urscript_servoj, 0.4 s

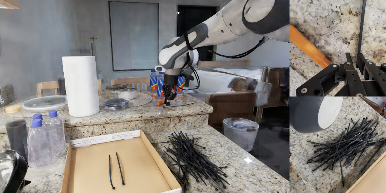R joints -17 39 15 -79 -9 128 -82, 774 -66 144, 19 2 -98, -97 16 -18, 16. Camera 12 449 417, 87 -43 -25, -45 -89 -2
servoj([-0.2956, 0.6825, 0.2679, -1.3824, -0.1508, 2.2420, -1.4242])
rq_move(210)

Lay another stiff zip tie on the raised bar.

servoj([-0.2459, 0.4978, 0.2078, -1.5414, -0.1585, 2.1784, -1.0791])
rq_move(211)
